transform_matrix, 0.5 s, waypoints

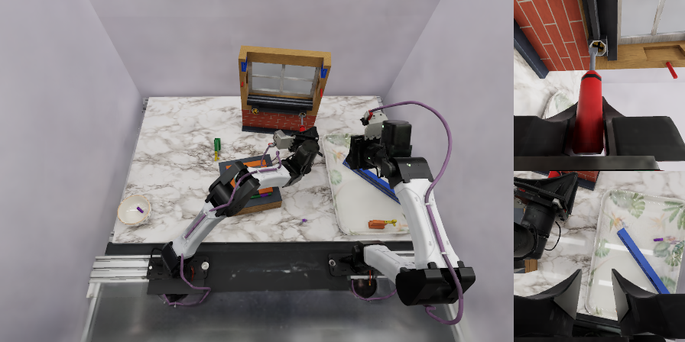R 286 -278 235, 73 15 -66, 20 -98 -1, 43. L 471 -178 135, 99 -11 -10, 9 -13 99, 19. Camera -167 47 949, 50 -1 -87, -2 -100 0
right matrix: 0.651 0.196 0.733 0.286 0.126 -0.981 0.150 -0.278 0.748 -0.005 -0.664 0.235; gripper: 0.043
left matrix: 0.124 0.090 0.988 0.471 0.985 -0.128 -0.112 -0.178 0.116 0.988 -0.105 0.135; gripper: 0.019

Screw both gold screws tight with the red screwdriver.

right matrix: 0.655 0.190 0.731 0.286 0.124 -0.982 0.144 -0.278 0.745 -0.003 -0.667 0.236; gripper: 0.042
left matrix: 0.121 0.073 0.990 0.465 0.988 -0.109 -0.113 -0.181 0.099 0.991 -0.086 0.141; gripper: 0.000
